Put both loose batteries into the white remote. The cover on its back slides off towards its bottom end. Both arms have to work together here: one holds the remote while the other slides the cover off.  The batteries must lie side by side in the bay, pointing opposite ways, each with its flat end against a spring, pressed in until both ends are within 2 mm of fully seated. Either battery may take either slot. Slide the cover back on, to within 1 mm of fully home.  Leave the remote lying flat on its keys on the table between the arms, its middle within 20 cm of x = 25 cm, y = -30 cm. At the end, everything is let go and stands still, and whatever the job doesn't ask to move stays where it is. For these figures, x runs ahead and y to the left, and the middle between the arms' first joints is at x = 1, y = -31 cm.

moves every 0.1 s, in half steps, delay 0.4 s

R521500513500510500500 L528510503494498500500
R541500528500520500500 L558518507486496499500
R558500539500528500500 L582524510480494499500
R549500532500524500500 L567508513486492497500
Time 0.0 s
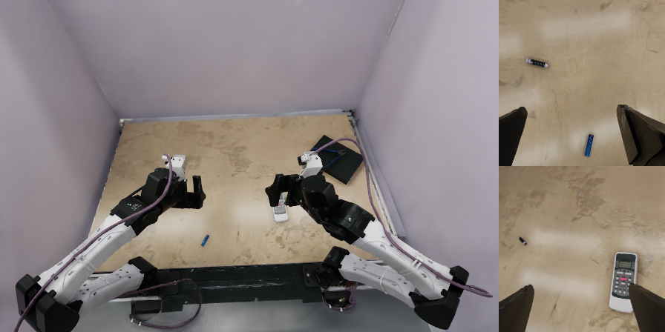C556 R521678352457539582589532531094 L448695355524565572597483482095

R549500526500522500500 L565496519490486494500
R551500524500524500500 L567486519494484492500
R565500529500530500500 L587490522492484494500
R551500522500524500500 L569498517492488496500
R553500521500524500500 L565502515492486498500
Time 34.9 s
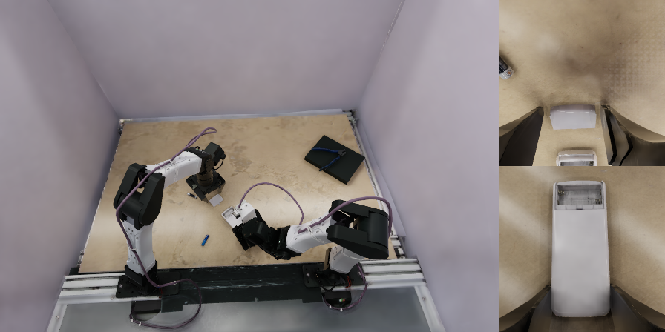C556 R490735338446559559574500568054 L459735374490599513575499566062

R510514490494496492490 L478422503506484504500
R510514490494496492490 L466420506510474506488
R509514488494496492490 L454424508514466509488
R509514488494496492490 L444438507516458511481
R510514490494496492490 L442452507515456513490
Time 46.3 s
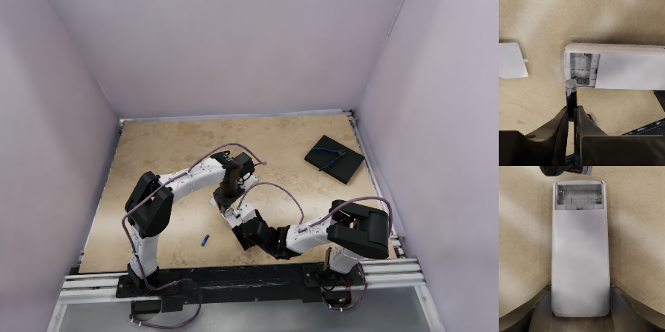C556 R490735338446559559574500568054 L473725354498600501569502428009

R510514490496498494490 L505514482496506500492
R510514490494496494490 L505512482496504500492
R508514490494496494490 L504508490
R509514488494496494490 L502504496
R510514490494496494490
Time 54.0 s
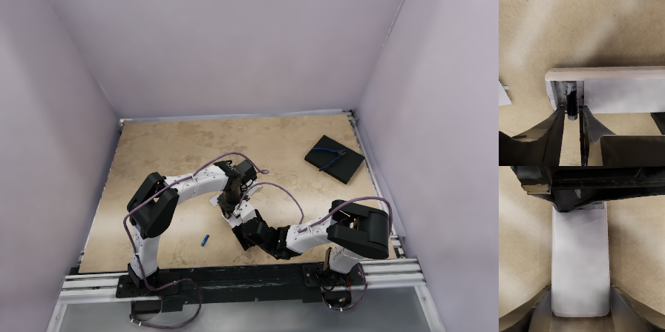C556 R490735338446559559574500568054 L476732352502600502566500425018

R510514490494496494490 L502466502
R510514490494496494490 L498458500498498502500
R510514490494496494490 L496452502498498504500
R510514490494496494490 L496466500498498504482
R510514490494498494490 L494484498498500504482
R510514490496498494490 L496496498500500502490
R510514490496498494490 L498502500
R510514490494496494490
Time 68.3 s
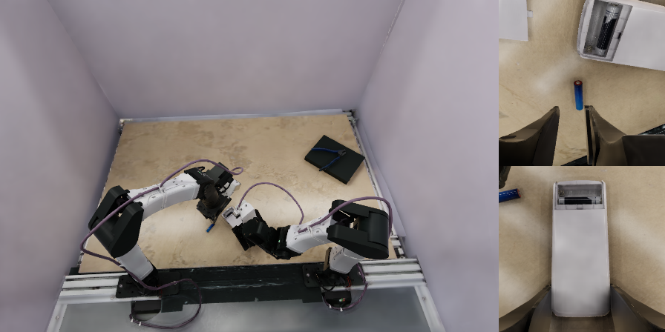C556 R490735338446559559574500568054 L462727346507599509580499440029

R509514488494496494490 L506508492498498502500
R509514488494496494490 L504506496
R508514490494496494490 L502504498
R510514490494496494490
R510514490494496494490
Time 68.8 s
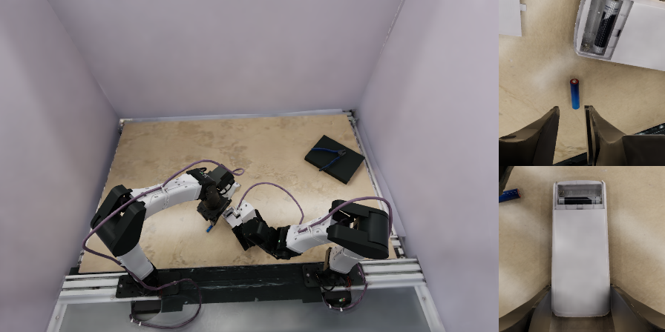C556 R490735338446559559574500568054 L462728345506600507581500442029

R510514490496498494490
R510514490496498494490
R510514490494498494490
R510514490494496494490
R510514490494496494490 L500514502
R509514488494496494490 L500524502
R509514488494496494490 L500530502
R510514490494498494490 L500526502
R510514490494496494490 L502520504
R510514490494496494490 L504518506
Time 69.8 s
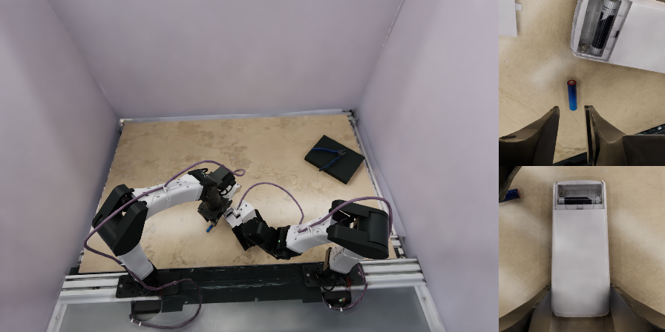C556 R490735338446559559574500568054 L463729344505600507582500442029

R511514488494496494490 L502518506
R510514490496498494490 L502520506
R510514490496498494490 L502518504502498498500
R510514490494498494490 L502510504
R510514490494496494490 L500506504
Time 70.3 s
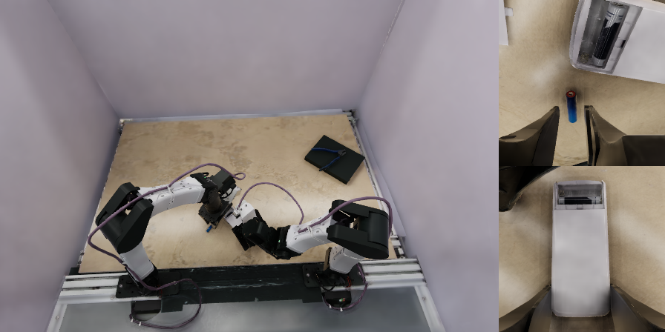C556 R490735338446559559574500568054 L462734344505600506582500442029

R510514490494496494490 L502502504
R509514488494496494490 L500500504
R509514488494496494490
R510514490494498494490
R510514490494496494490
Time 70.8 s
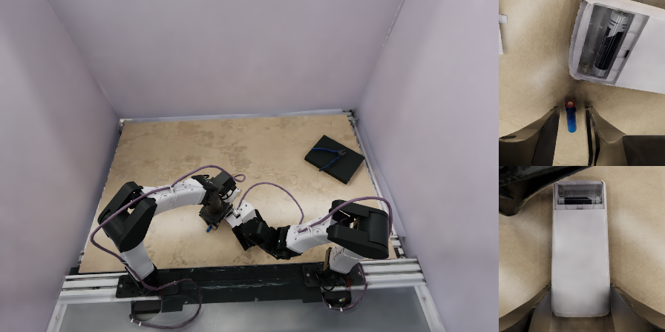C556 R490735338446559559574500568054 L463736344505600507582500443029

R510514490494496494490
R509514488494496494490 L498500502500500500471
R510514490496498494490 L498500502500500500471
R510514490496498494490 L500498502500500500481
R510514490494498494490 L500500500500500500492
R510514490494496494490 L500500500500500500492
R510514490494496494490 L500500500500500500492
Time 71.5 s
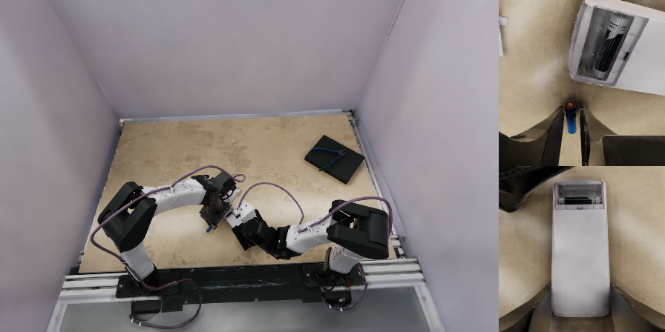C556 R490735338446559559574500568054 L463736344505600507582500443009

R509514488494496494490 L500476502
R510514490494496494490 L500452502
R510514490494498494490 L503436518504504496492
R508514490494496494490 L508420538510508490492
R510514490496498494490 L519422559519514483492
R510514490494498494490 L527430571523518479492
R510514490494498494490 L543446572527524475492
R508514490494496494490 L559456569529528471492
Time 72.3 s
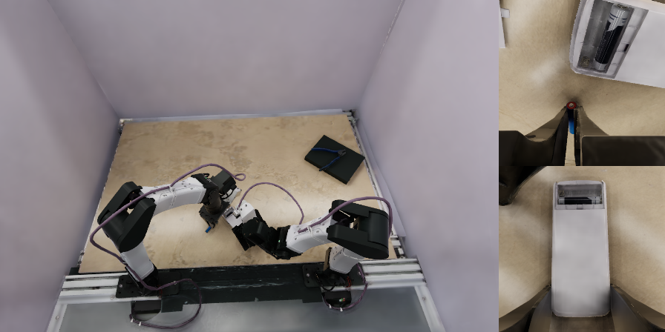C556 R490735338446559559574500568054 L463733345505600506582500442009

R509514488494496494490 L557462557527524473492
R509514488494496494490 L564466549527522473492
R511514488494496494490 L566468541525520473492
R510514490494496494490 L568470537525520475492
R508514490494496494490 L563474527521518477492
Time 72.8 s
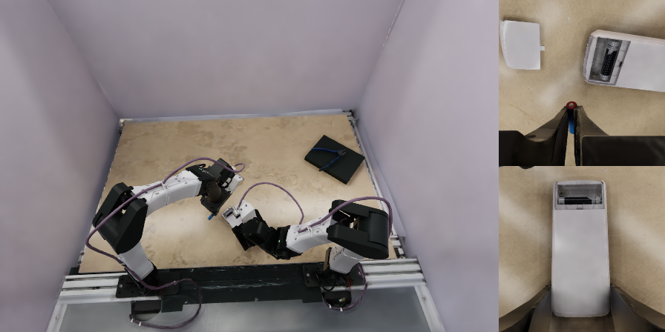C556 R490735338446559559574500568054 L466727354513598516577500436009

R510514490494498494490 L555482517517516481492
R510514490496498494490 L548488510513514483492
R510514490496498494490 L540494504511512486492
R509514488494496494490 L536500500509512488492
R510514490494496494490 L536502498509512488492
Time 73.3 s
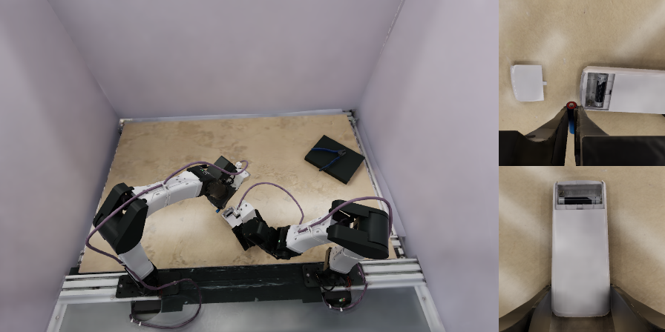C556 R490735338446559559574500568054 L473726360523594525572501430010

R510514490494496494490 L534502500509510488492
R509514488494496494490 L528498499506510490492
R510514490494496494490 L526494501506508492492
R510514490494498494490 L522492503504508492492
R510514490496498494490 L520492501504506494492
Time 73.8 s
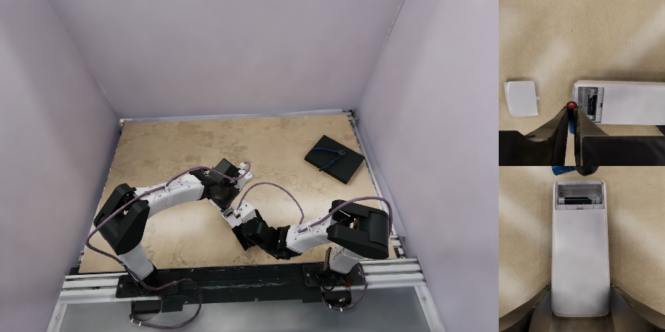C556 R490735338446559559574500568054 L477727360528592528569501428010

R510514490496498492490 L518492501502506494492
R508514490494496494490 L518492501502506494492
R510514490494496494490 L516494501502506494492
R510514490494498494490 L514494501502506494492
R509514488494496494490 L510496502
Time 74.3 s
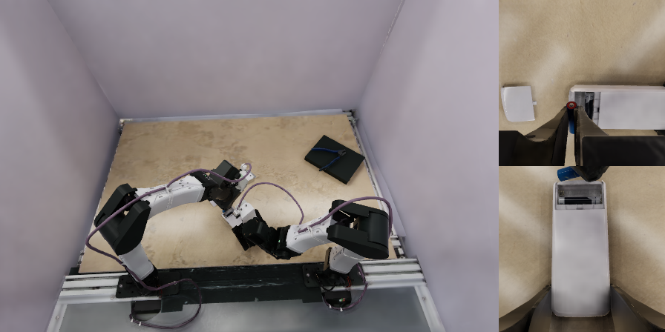C556 R490735338446559559574500568054 L478727360530591529569501427010

R510514490494496494490 L504496500
R508514490494496494490
R508514490494496494490
R510514490496498494490
R510514490496498494490
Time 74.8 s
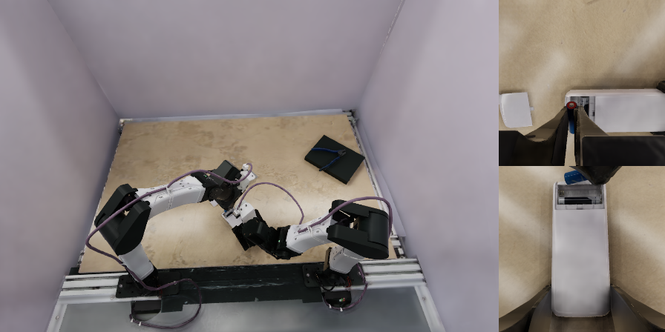C556 R490735338446559559574500568054 L480727360533590529567500426010

R510514490494498494490 L498504500504500498492
R510514490494496494490 L498510500508500494492
R510514490494496494490 L498512498508502492492
R509514488494496494490 L500508500513502489492
R509514488494496494490 L506500506517504485492
R510514490494498494490 L508498508517502485492
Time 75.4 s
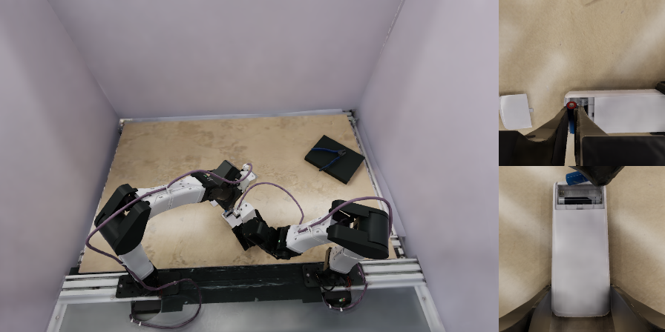C556 R490735338446559559574500568054 L480728360533590529566500425010

R510514490494498494490 L508494510513502489492
R510514490494496494490 L508492510508500492492
R509514488494496494490 L506490508506500494492
R509514488494496494490 L504492506
R510514490494498494490 L500494504
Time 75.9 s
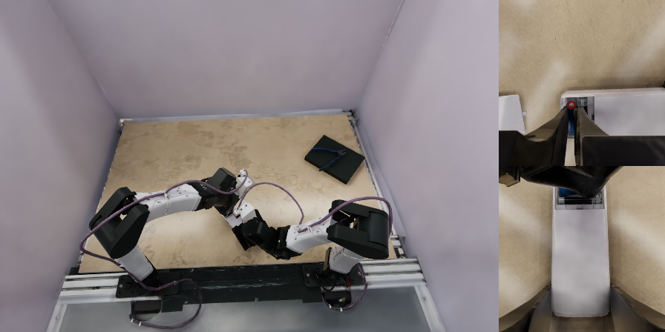C556 R490735338446559559574500568054 L479731358538586533565501424010

R510514490494498494490 L500494504
R510514490494498494490 L500494504
R508514490494496494490 L500494502
R509514488494496494490 L500496502
R509514488494496494490
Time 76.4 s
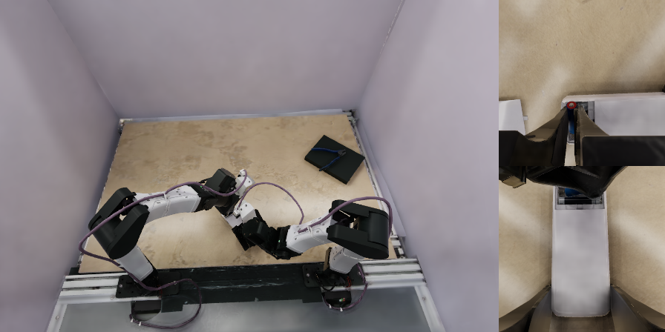C556 R490735338446559559574500568054 L480731359540585535565501424010

R510514490494496494490
R510514490494496494490
R510514490494498494490
R510514490496498494490 L490506496496500504492
R510514490496498494490 L482510491494500508492
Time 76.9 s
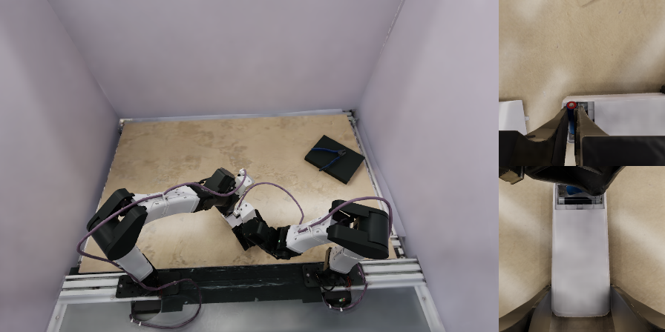C556 R490735338446559559574500568054 L480730359541584536565501424010

R511514488494496494490 L479514485492500510492
R510514490494496494490 L477516481489500512492
R510514490494496494490 L479514483489500512492
R511514488494496494490 L483512487492500510492
R510514490494496494490 L492506496496500504492
R510514490494498494490 L498502500500500502492
R510514490496498494490
R510514490496498494490
R510514490494496494490 L496502500500500502514
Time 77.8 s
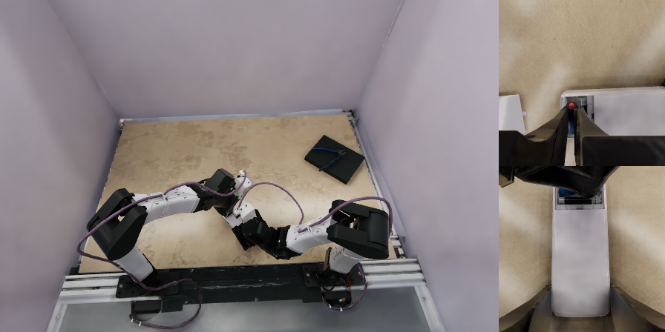C556 R490735338446559559574500568054 L479731358539586534564501423010

R510514490494496494490 L496502502500500502509
R510514490494496494490 L496502500500500502507
R510514490494496494490
R510514490494498494490
R510514490496498494490
R510514490496498494490
R510514490494496494490 L498486500
R510514490494496494490 L498470500
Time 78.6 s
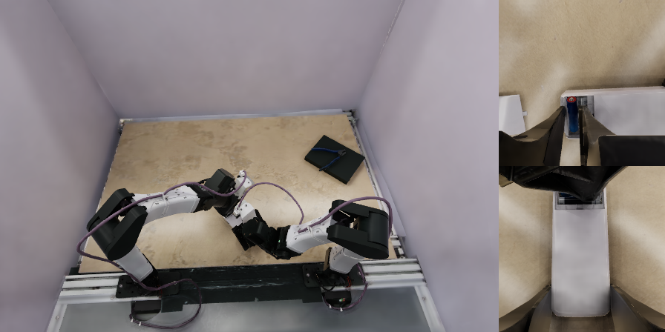C556 R490735338446559559574500568054 L479731358539586534564501423018

R508514490494496494490 L500462500496498504500
R510514490494496494490 L504450506494498506500
R510514490494498494490 L511454513487498513500
R510514490496498494490 L511468513481498523500
R510514490496498494490 L508492506472496533500
R510514490494496494490 L498514496464496542500
R510514490494496494490 L493520486460496546500
R510514490494496494490 L493514482458496546500
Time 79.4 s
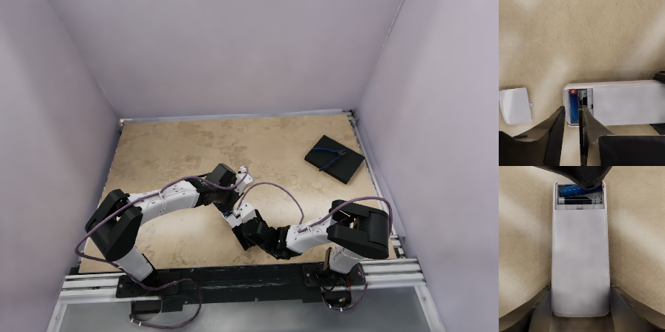C556 R490735338446559559574500568054 L479724359536588532564501423018

R508514490494496494490 L493508480460496546500
R510514490494498494490 L489508477458494546500
R510514490496498494490 L485512473468496537483
R510514490496498494490 L481516469477496527483
R508514490494496494490 L478516467483496519490
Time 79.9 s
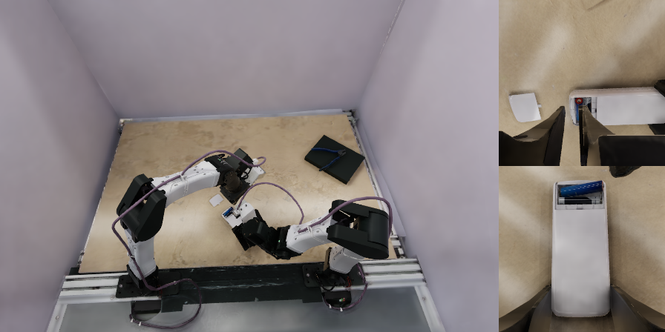C556 R490735338446559559574500568054 L483724364516598515564501423018

R510514490494496494490 L487512475489496512500
R510514490494496494490 L495512484492496510500
R508514490494496494490 L497512486494496508500
R510514490494498494490 L499512488494498508500
R510514490496498494490 L499512488494498508500
